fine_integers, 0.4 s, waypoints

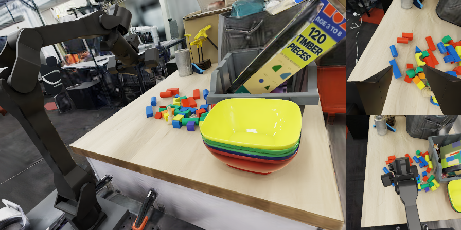R 423 45 196, 65 15 -74, 24 -97 2, 53. Camera -112 -412 353, 73 51 -46, 46 -86 -21
42322,4546,19650,-28428,-3556,-10989,5335

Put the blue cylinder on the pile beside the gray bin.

51078,10723,7530,-27370,-8225,-7969,5446
